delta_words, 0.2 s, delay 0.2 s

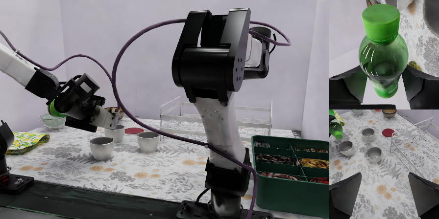R 117 120 822, -62 16 77, 78 0 63, 86. L -265 226 905, 17 41 90, -24 90 -36, 58. Camera 374, 0 23 97, 100 0 0

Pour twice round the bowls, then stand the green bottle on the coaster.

R tipaway 0 L left 15 down 2 away 1 tipaway 2 ccw 3 tipleft 4 close 41
